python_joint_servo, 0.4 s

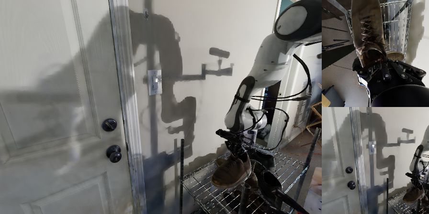R joints -17 31 -2 -139 8 168 77, 426 -165 -32, -4 0 -100, 97 -24 -4, 7. Camera 141 554 476, 80 -55 -27, -57 -82 -4
arm.servo_j([-0.301, 0.547, -0.038, -2.427, 0.139, 2.940, 1.349])
arm.gripper.move(0.007)

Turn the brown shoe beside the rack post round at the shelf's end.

arm.servo_j([-0.403, 0.550, 0.029, -2.437, -0.143, 2.971, 0.655])
arm.gripper.move(0.000)
